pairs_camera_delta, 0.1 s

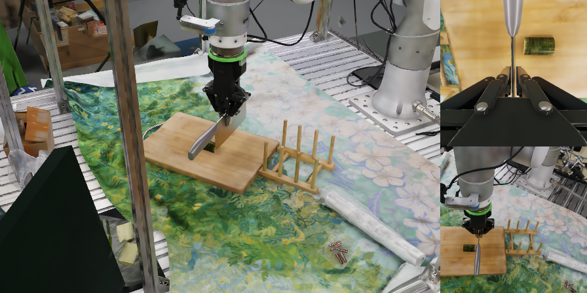R 16 -68 1354, 0 81 58, -86 -29 41, 5. Camera 845, 0 -81 -58

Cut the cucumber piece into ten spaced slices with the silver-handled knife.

position x=-1 y=+2 z=+3 rotation rx=+0.0 ry=-0.1 rz=+0.1 grip=-5
